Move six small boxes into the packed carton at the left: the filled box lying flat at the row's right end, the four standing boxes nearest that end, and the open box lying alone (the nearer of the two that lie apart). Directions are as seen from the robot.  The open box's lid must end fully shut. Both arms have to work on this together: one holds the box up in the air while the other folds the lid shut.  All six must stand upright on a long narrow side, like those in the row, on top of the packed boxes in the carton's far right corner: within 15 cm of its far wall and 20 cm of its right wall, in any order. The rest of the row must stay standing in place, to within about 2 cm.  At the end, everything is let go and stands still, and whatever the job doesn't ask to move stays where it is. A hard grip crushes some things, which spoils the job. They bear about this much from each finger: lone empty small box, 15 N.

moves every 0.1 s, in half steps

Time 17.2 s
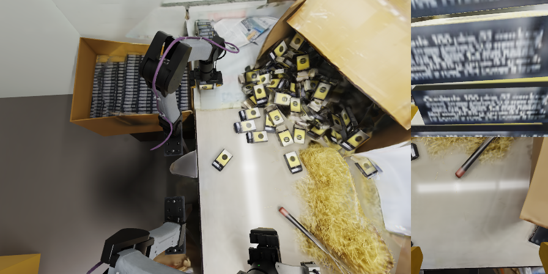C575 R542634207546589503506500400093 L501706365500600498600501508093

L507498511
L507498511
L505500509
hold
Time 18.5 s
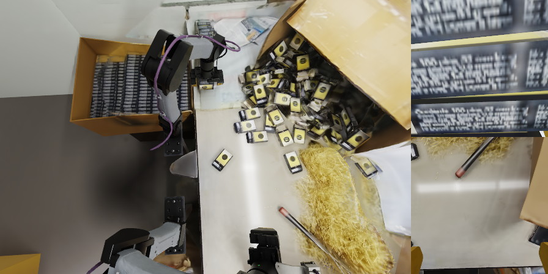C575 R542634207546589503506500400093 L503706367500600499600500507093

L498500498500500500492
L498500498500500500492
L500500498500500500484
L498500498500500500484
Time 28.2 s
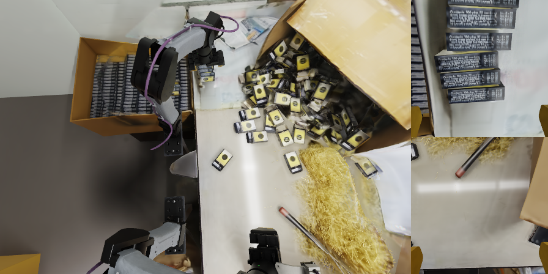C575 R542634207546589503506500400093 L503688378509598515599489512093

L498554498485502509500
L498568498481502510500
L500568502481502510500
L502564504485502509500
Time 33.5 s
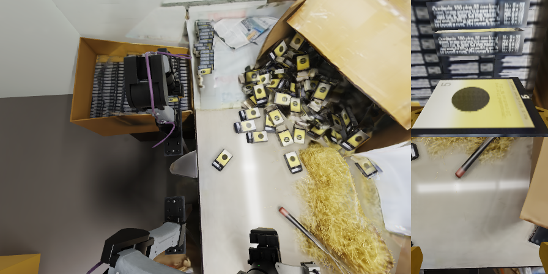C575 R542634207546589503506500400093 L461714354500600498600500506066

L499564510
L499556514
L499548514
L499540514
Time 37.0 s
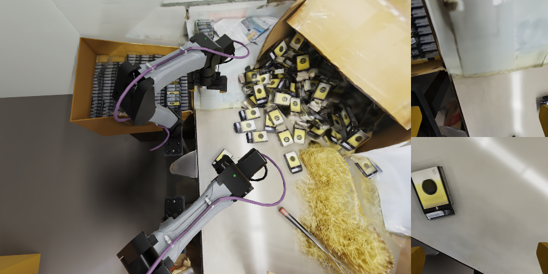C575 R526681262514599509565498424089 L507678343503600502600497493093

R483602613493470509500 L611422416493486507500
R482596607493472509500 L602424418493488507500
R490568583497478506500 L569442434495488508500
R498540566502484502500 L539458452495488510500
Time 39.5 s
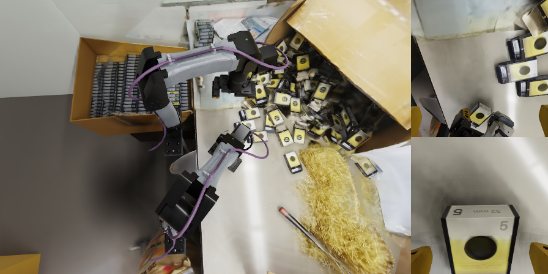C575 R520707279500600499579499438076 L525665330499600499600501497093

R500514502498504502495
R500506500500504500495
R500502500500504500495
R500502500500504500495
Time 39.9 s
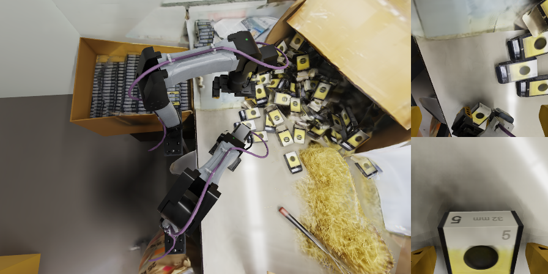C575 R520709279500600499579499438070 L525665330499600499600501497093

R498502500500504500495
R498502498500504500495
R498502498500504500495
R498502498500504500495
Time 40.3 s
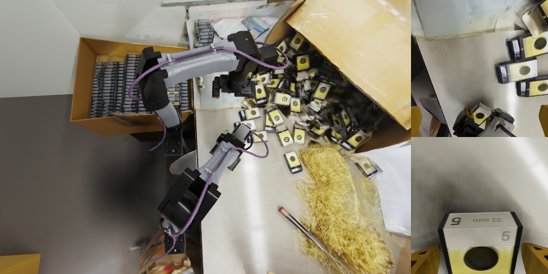C575 R521709280500600499578499437063 L525665330499600499600501497093

R498502498498502500495
R496502498498502500495
R498502496498500500495
R498502496498500500495
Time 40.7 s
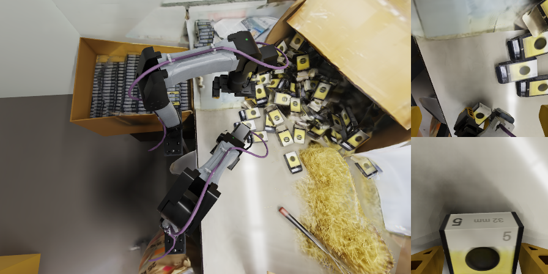C575 R520709280500600499577499436056 L525665330499600499600501497093

R498502496498500500495
R498502496498500500495
R498502496498500500495
R498500496498500500495
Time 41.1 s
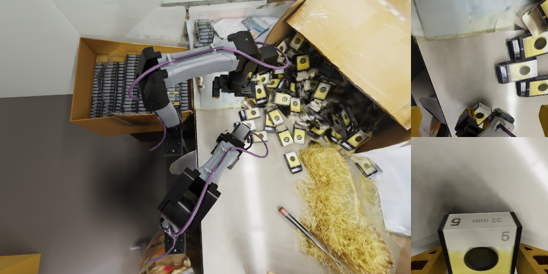C575 R520709280500600499577499436050 L525665330499600499600501497093

R498502496500500502495
R498502496
R498482496
R498464496498500500508
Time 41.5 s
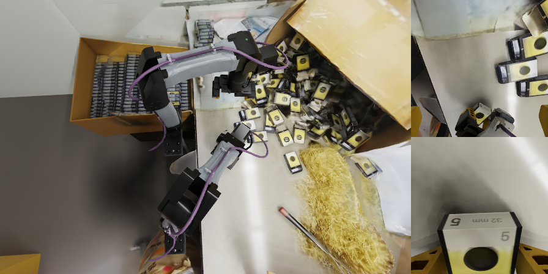C575 R520709280500600499577499436050 L525665330499600499600501497093

R502434498
R504402502502502500500
R520388520523522490500
R527386529542544482500
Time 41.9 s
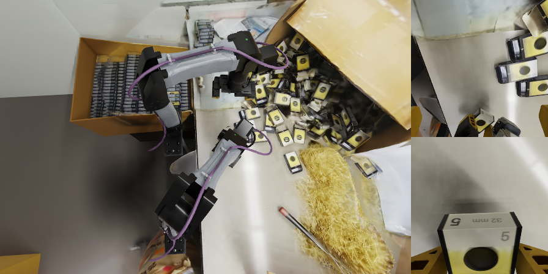C575 R522700282502600502575500433050 L525665330499600499600501497093

R535394534560562482500
R544408542570572481500
R552422547580576486500
R561424558586576484500
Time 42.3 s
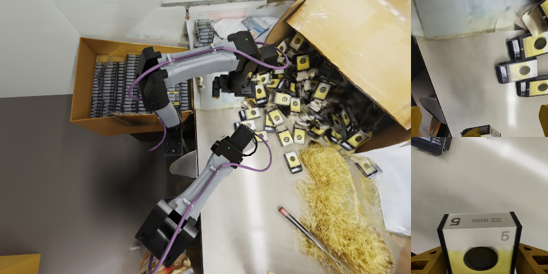C575 R525690285515595526550516415050 L525665330499600499600501497093

R562420560596574487500
R568412563604572486500
R567410559612566489500
R565406555618560489500
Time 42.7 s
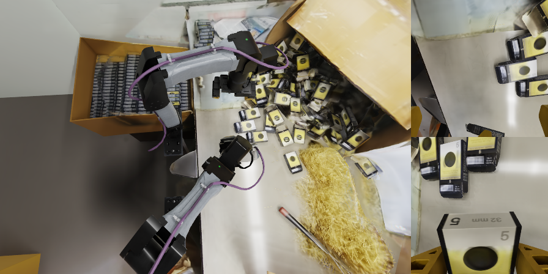C575 R529688289530580552519548415050 L525665330499600499600501497093

R560402548621550492500 L509496487500498500500
R556394544624544490500 L517494472500496500500
R549384537634536491500 L534486441500492500500
R539376528642530490500 L542482418500486502500
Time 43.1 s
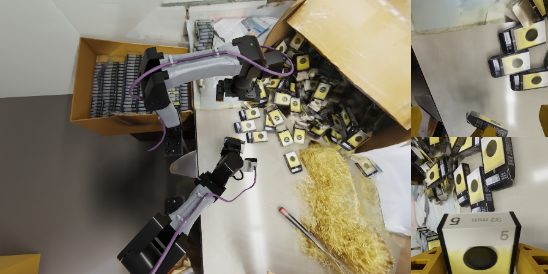C575 R533687291544553573497582443050 L530663324502600500600498495093

R536382524630520489500 L548480404500480504500
R528388517620516488500 L542480404497474506500
R535386532598510483500 L523486424499474510500
R544384548576506479500 L511490445499476510500
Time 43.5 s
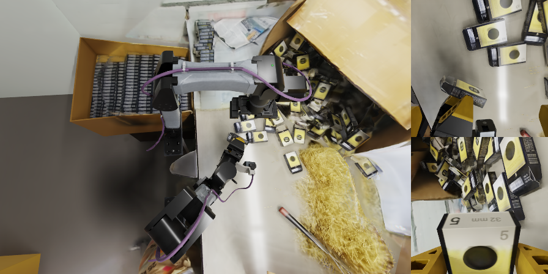C575 R536687294550527582488596476050 L541660308504600499600496499093

R545384555557502475500 L493496473499480512500
R547384557543502474500 L485500492501484512500
R532402541533500475500 L480502502501488512500
R518434524522500482500 L480502504501492510500
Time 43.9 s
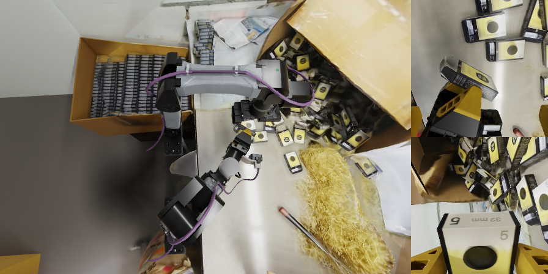C575 R541679301551512585492599491050 L542659306503600499600497505093

R511450509515502485500 L482502504501494510500
R509450507515502485500 L482502504501496510500
R509450507516502483500 L484502502501498508500
R509450507516502483500 L490502503
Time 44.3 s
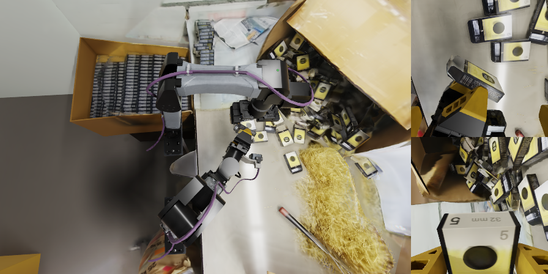C575 R541678302551510585493599492050 L540659306500600499600500507093

R509454507513502485500 L494502503
R508462505511502489500
R506476501507502493500
R504488498
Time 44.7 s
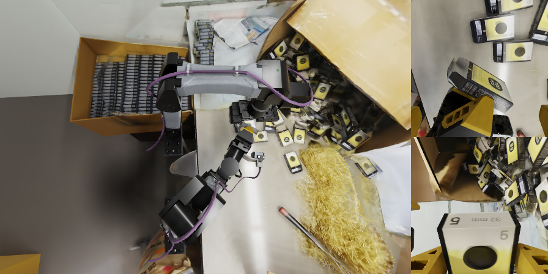C575 R542673303552503585498600498050 L539659306499600499600501507093

R502496498
hold
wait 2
L500516498
L501530494
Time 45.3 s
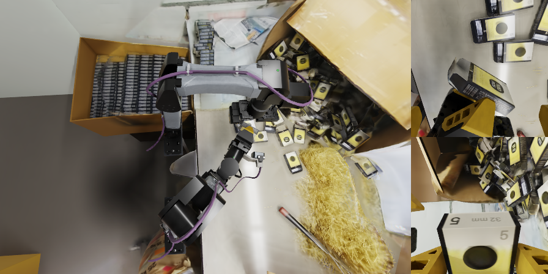C575 R542673302552502585498600498050 L539660306498600499600502507093

L501548490
L507552489
L513550487501500490500
L519546490499500488500
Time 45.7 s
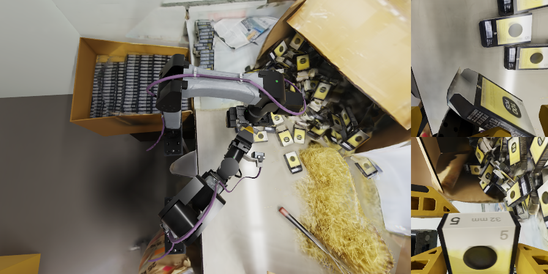C575 R542673302552502585498600498050 L537670305493600499599507507093

L527536495499502486500
L532526497499506486500
L536518500499512486500
L538516502499518490500
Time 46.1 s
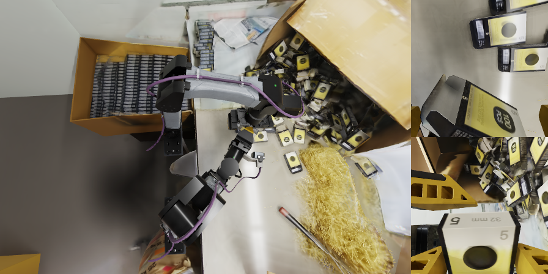C575 R542673302552502585498600498050 L540673305497600499600503506093

L532516499501530494500
L529514495501542494500
L525504488499550492500
L523498486499556490500
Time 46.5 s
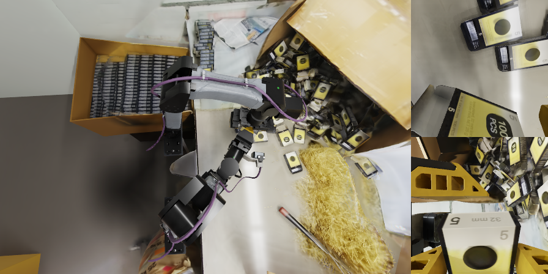C575 R542673302552502585498600498050 L541676305496600499599504489093

L520498480499560492500
L518498476499564492500
L516498475499562492500
L516496477499560492500
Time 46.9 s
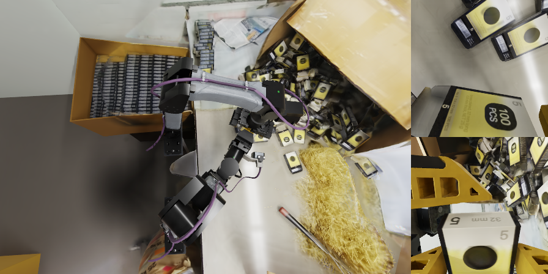C575 R543673302553503585498600498050 L541676302495600499593504463093

L518496482499544492500
L517496488499530492500
L517496490499518492500
L519498492499512492500
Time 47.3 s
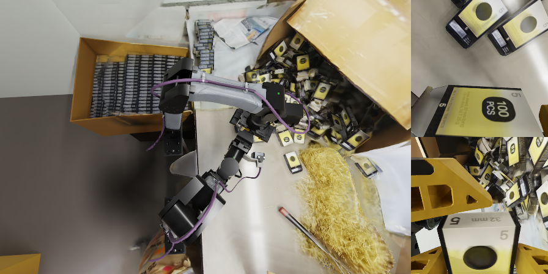C575 R543673302553503585498600498050 L541676301495600499588504452093

L519498492499508492500
L519496492501508492500
L517498492501506492500
L517498494499504492500
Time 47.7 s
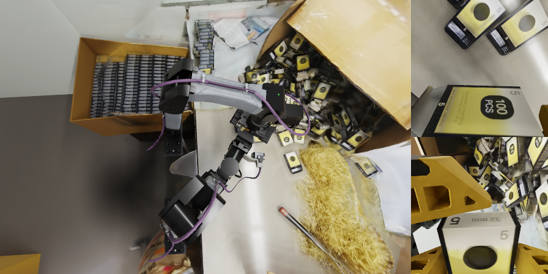C575 R543673302553503585498600497050 L541676301496600500586504449093

L517496494499502494500
L513496495499500494500
L513496495
R498496502 L509498495
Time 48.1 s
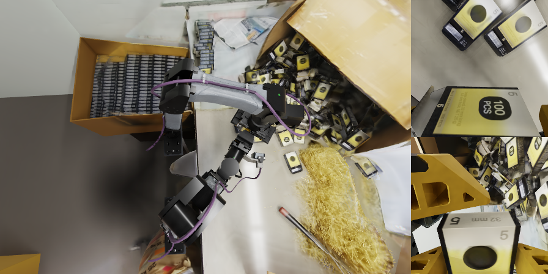C575 R543673302554503584498600497050 L542676301497600501586503449093

R498496502 L506498497
R498496504 L504498496
R496496504 L502498496
R496496502
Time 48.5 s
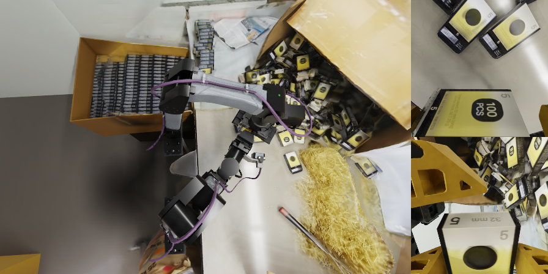C575 R543673302554503584498600497050 L544676300500600501586501448093

R498496502 L494498499
R498496502 L492498501
L487500505
L487500505
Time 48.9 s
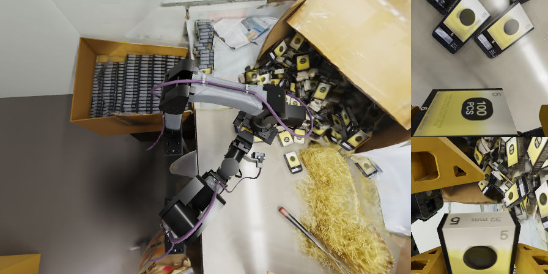C575 R543673302553503585498600497050 L545675300501600500585499448093

L487500505
L487500505499498506495
L487500505499498506495
L487500507500498504495
L491500505500498502495
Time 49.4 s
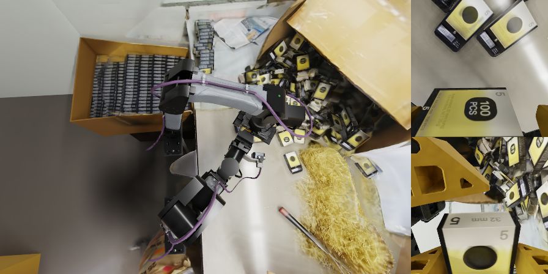C575 R543673302553503585498600498050 L544675300499600500585500448087

L492500503500500502495
L494500503500500500495
L494500503500500500495
L496500504500500500495
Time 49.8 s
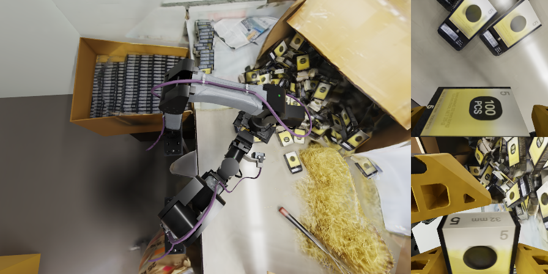C575 R543673302553503585498600498050 L543675300498600500585502448080

L496500504500500498495
L498500502500500498495
L498500502500500498495
L500500500500500498495
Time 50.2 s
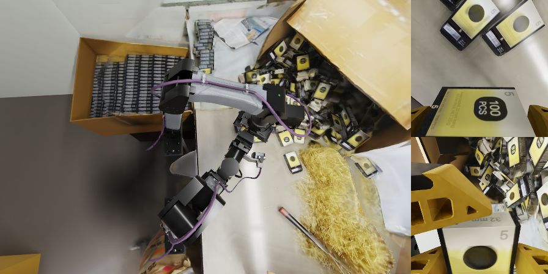C575 R543672302553503585498600498050 L542675300497600501586503448073

L500500500498500496495
L502500498498500496495
L504500498498500496495
L506500499498500498495
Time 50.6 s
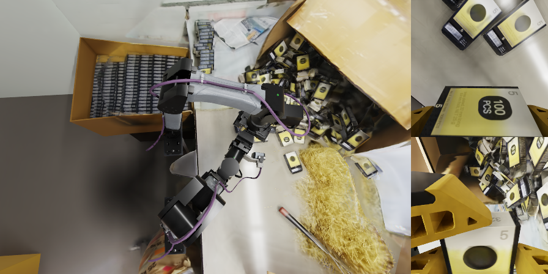C575 R543672302553503585498600498050 L542675300498600500586502448068

L506500499498500498495
L506500499
L504500498
L504500498500502498508
hold
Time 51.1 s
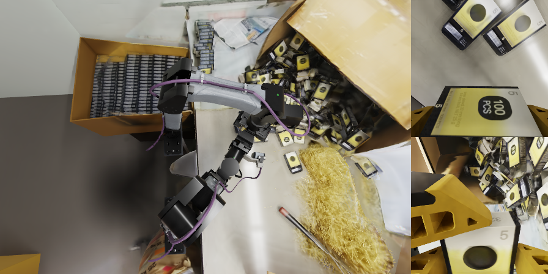C575 R543672302553503585498600498050 L542675300498600500586502448068

R498502502500500500517
R498502502500500500517
R500502500500500500510
L492500503
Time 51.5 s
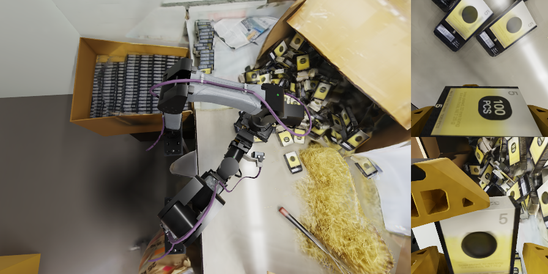C575 R542672303553503585498600498066 L544675300501600499586499448068

R502502498 L489500505
R502502498 L489500505
R502502498 L490500503
R502502498 L490500503
R494502481 L500500518
R483502466 L509500533
R462488432 L513502555502498504500
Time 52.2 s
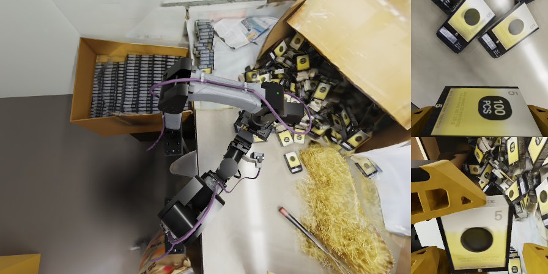C575 R541673301552504585498600497066 L543675302500600499586499449068

R443468406 L515504572502496504500
R450450411 L478512582502488502500
R462460432 L440520585500480504500
R477500464493498505500 L397530592500472502500
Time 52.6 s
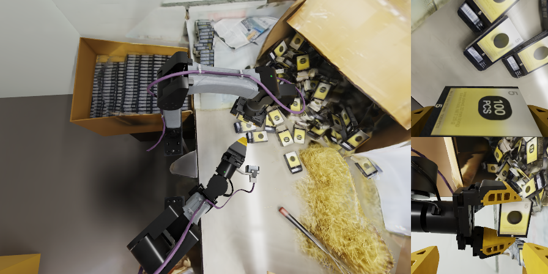C575 R534661289553495585504600504066 L536678315496600499590503457068

R486536479487498513500 L382524599500468496500
R493548487487498515500 L381522603503466492500
R495544487489500513500 L385526603503468492500
R497536488491500511500 L382534597503470494500
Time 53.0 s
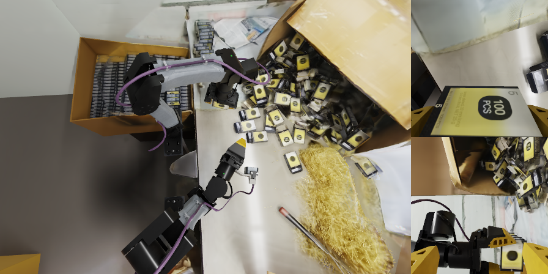C575 R533662288552497585502600502066 L513682332497600498598502480068

R497534488491502509500 L376538592502470496500
R497528492491502507500 L366544573502476496500
R498516496495500506500 L361550561504482496500
R500504498 L355556542504488496500
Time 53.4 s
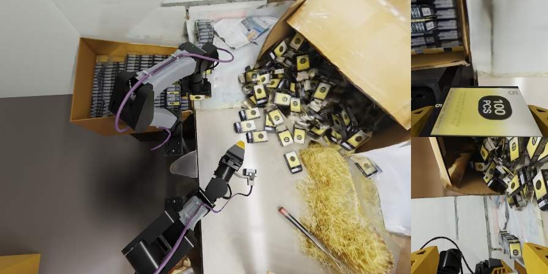C575 R532667287552503585498600497066 L488689342498600496600502504068

L356558536504492496500
R500494500 L373572528506502497500
R500494500 L391584526506512497500
R500496500 L425576523508520499500
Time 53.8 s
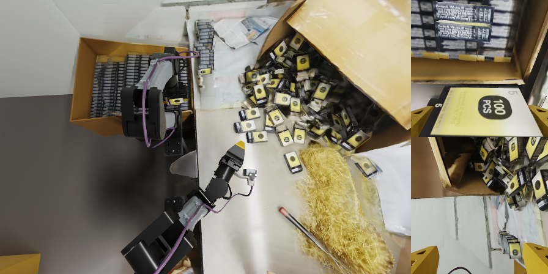C575 R533666287552504585498600497066 L466701342500600494599501516068

R500496500 L451560527510522499500
L475536532510520501500
L487520527510514501500
L494510522506508501500
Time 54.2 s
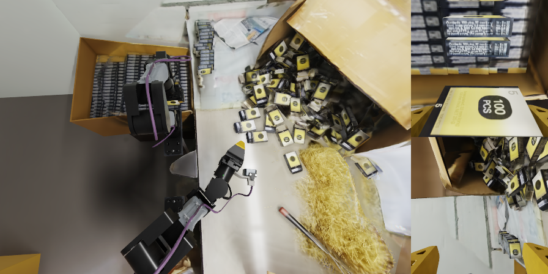C575 R532666287552503585498600497066 L462706345501600497600499508068

L495508514
L495508510
L495508508
L497506506
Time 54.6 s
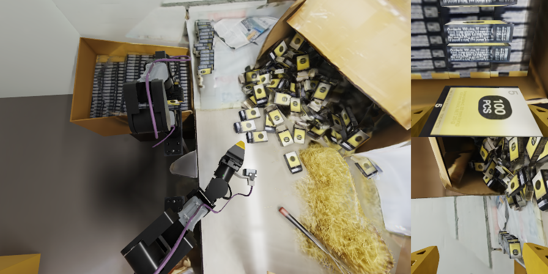C575 R532666287552503585498600497066 L462706346501600498600499507068

L500504504
hold
hold
hold
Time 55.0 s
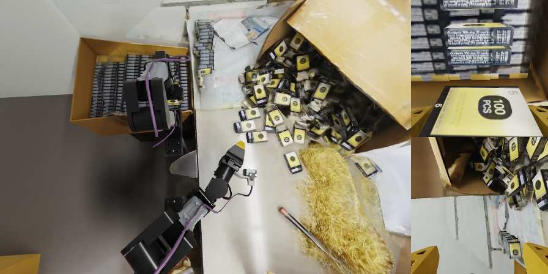C575 R533666287552503585498600497066 L462707346501600498600499507068

hold
L500512498
L500526498
L500542498
L500548502
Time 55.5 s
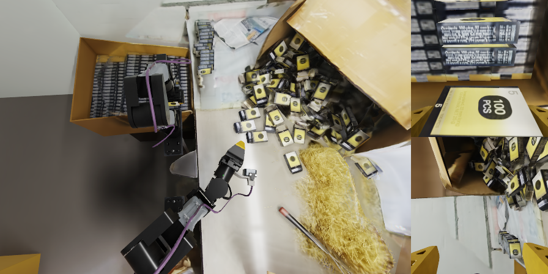C575 R532666287552503585498600497066 L462711345501600496600499507068

L499548508
L499546514508500501500
L498546518508500501500
L498546518508500501500
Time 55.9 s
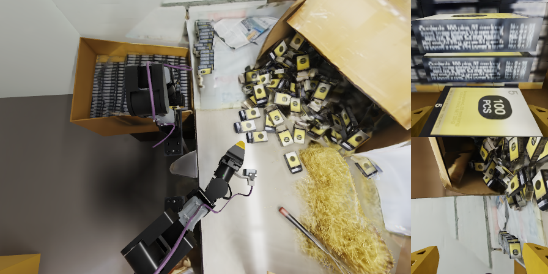C575 R532666287552503585498600497066 L462719344501600495600499507068

L498538518508500501500
L498530518510500501500
L498522518510500501500
L499520514508500501500
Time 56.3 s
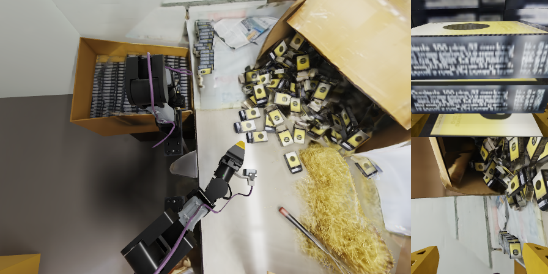C575 R533666287552503585498600498066 L462724345501600497600499507068

L499512510
L499506508
L499502508
L500500504
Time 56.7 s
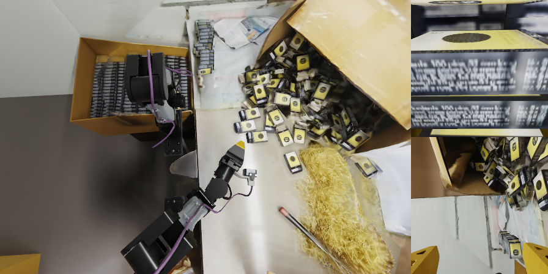C575 R533666287552503585498600498066 L462725346501600499600499507068

hold
hold
L500500500498500500526
L500500500498500500526
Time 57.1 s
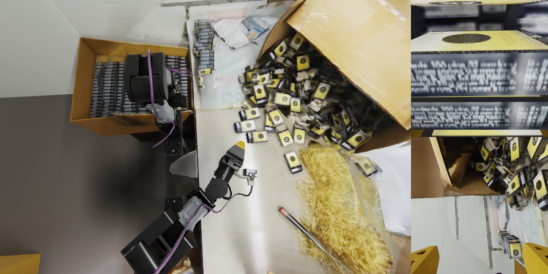C575 R533666287552503585498600498066 L462726346501600498600499507085

L500500500500500500515
hold
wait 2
L500478502
L500458502
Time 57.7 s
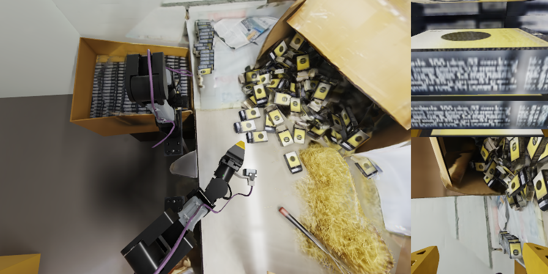C575 R533666287552503585498600498066 L462725346501600498600499507093

L499404510504500500500
L498358518504500500500
L496336538514500501500
L498336538516500502500
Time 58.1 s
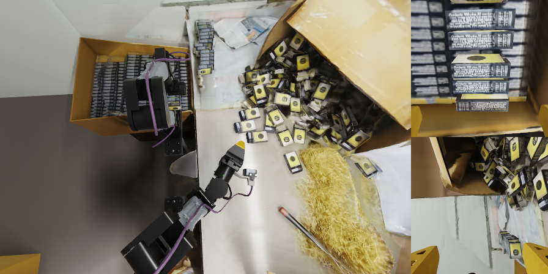C575 R533666287552503585498600498066 L461703356499599513600500507093

L500382518508500501500
L501418506502500500500
L503458492
L503476490
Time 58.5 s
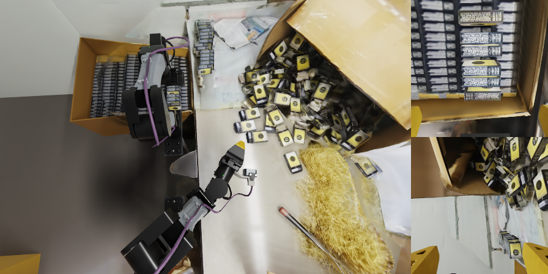C575 R533666287552503585498600498066 L461692358499599515600500507093

L503484494
L502484500
L502482504
L500484504
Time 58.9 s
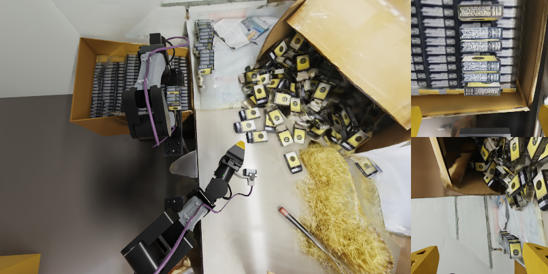C575 R533666287552503585498600498066 L461691358499599514600500507093

L500488504
L500494502
hold
hold
